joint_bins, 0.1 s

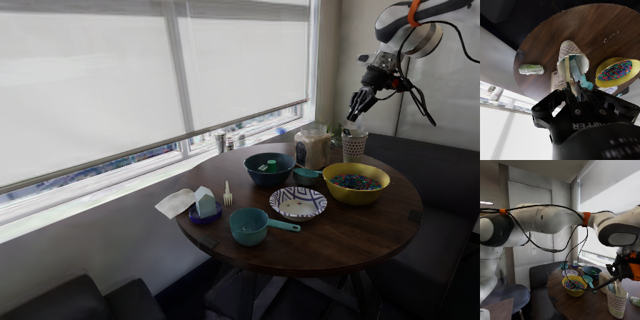R joints -16 21 -18 -82 35 102 -88, 648 -249 177, 30 38 -88, -74 67 3, 18. Camera 296 627 406, 68 -62 -39, -70 -71 -7

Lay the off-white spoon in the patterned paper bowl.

128 128 128 128 128 128 129 52
